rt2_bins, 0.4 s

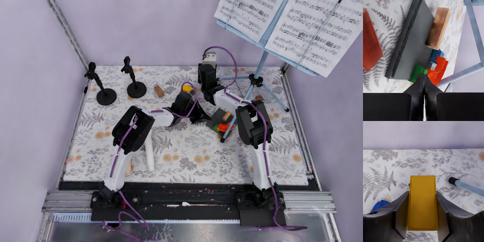R 595 -98 146, 95 -5 -30, -4 -100 3, 33. L 383 -108 57, 33 -80 -51, 3 -53 85, 0. Camera -172 11 989, 50 1 -87, 1 -100 -1

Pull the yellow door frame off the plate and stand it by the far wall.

0 175 148 114 135 126 169 255 127 128 126 129 129 128 255
